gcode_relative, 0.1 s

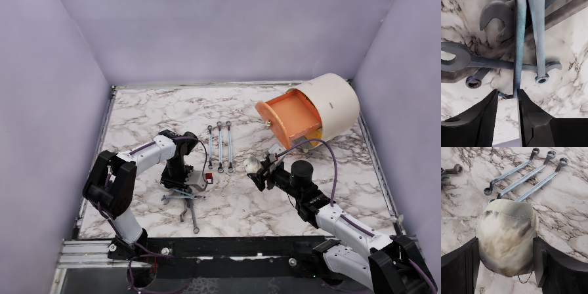R 267 -77 142, 61 75 -24, 78 -63 1, 55. L 234 229 39, -17 3 -99, -97 18 17, 24. Camera -150 -16 954, 52 7 -85, 9 -100 -3

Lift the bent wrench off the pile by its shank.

T1 G91 G1 X0.4 Y-0.7 Z-0.6 A-0.2 B0.2 C0.0 S49.4
T2 G91 G1 X0.5 Y0.0 Z-0.1 A-0.2 B-0.1 C0.0 S24.3
